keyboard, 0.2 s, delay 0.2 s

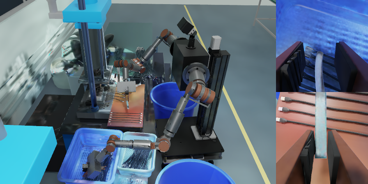R -85 1118 1525, 5 87 -49, -99 -1 -12, 13. L -332 1281 971, -61 79 -1, -17 -12 98, 30. Camera 1219, 0 56 83, 100 0 0

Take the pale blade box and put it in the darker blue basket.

R> x13 L> d2 r20
